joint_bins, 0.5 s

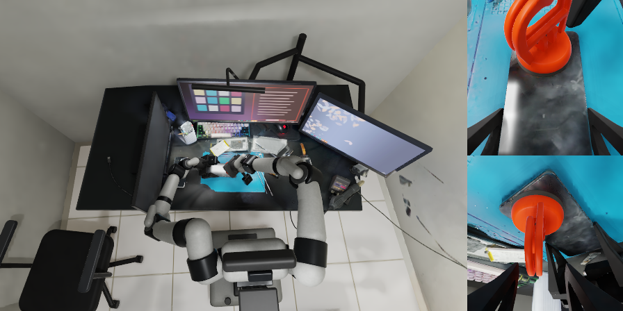R joints -90 6 -115 -79 -64 -11 -10, 437 66 83, 35 34 -87, -69 73 1, 42. L joints -18 43 -28 -86 5 -8 -73, 445 132 15, -9 -76 -65, -99 11 1, 75. Camera 15 57 1248, 38 -1 -93, -5 -100 -1

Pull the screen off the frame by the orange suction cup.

136 129 133 129 120 126 124 0 128 128 128 129 128 128 128 206
